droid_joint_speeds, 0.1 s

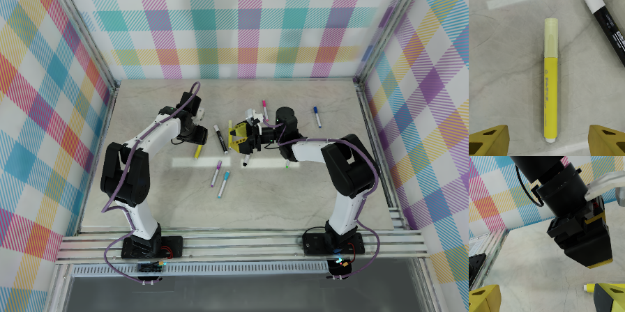R joints 28 106 53 44 -65 9, 317 25 188, -3 100 -8, 96 1 -29, 57. L joints -21 101 76 -44 -2 -6, 382 170 101, 34 -9 -94, -25 -97 0, 48. Camera -188 32 982, 48 -1 -88, -2 -100 0

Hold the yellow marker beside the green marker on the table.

[0.01, -0.02, 0.00, -0.05, 0.01, -0.03, 0.40, -0.07, -0.03, -0.41, 0.47, -0.01, -0.06, 0.49]
